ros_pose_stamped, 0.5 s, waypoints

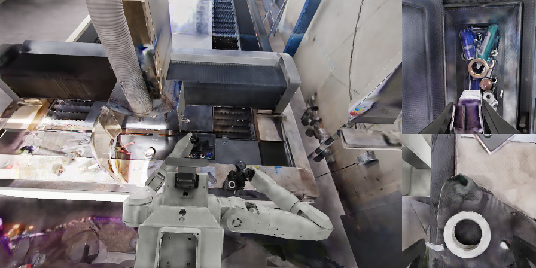R 298 -317 176, -1 40 -92, 100 3 0, 88. L 605 -53 144, 9 -32 -94, -99 1 -10, 29. Camera -158 -48 1492, 56 -1 -83, 3 -100 3
right_pose: {position: {x: 0.2984, y: -0.3173, z: 0.1761}, orientation: {x: -0.682, y: -0.702, z: -0.143, w: 0.148}}
right_gripper: {position: 0.0881}
left_pose: {position: {x: 0.6051, y: -0.0533, z: 0.1444}, orientation: {x: 0.687, y: -0.706, z: 0.150, w: 0.081}}
left_gripper: {position: 0.0292}

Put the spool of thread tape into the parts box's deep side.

right_pose: {position: {x: 0.2963, y: -0.3153, z: 0.1762}, orientation: {x: -0.680, y: -0.704, z: -0.142, w: 0.150}}
right_gripper: {position: 0.0883}
left_pose: {position: {x: 0.6046, y: -0.0550, z: 0.1449}, orientation: {x: 0.686, y: -0.707, z: 0.150, w: 0.083}}
left_gripper: {position: 0.0000}
